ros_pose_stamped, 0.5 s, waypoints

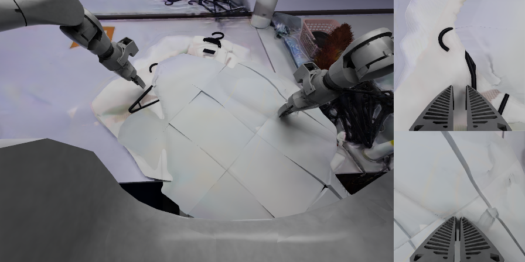R 282 -319 125, 26 5 -96, 21 -98 0, 7. L 467 302 113, 34 -11 -93, -54 -84 -9, 28. Base. Head 0 59. Camera -111 26 653, 51 1 -86, 0 -100 -1
right_pose: {position: {x: 0.2816, y: -0.3191, z: 0.1248}, orientation: {x: -0.985, y: -0.103, z: -0.135, w: 0.012}}
right_gripper: {position: 0.0074}
left_pose: {position: {x: 0.4670, y: 0.3021, z: 0.1134}, orientation: {x: 0.940, y: -0.287, z: 0.182, w: 0.005}}
left_gripper: {position: 0.0278}
base: {forward: 0.0000, left: 0.0000, turn_left: 0.000}
head: {pan: 0.000, tilt: 1.038}

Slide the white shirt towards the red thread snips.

right_pose: {position: {x: 0.2809, y: -0.3192, z: 0.1228}, orientation: {x: -0.986, y: -0.103, z: -0.134, w: 0.013}}
right_gripper: {position: 0.0073}
left_pose: {position: {x: 0.4600, y: 0.2944, z: 0.1104}, orientation: {x: 0.941, y: -0.287, z: 0.179, w: 0.005}}
left_gripper: {position: 0.0286}
base: {forward: 0.0000, left: 0.0000, turn_left: 0.001}
head: {pan: 0.000, tilt: 1.035}
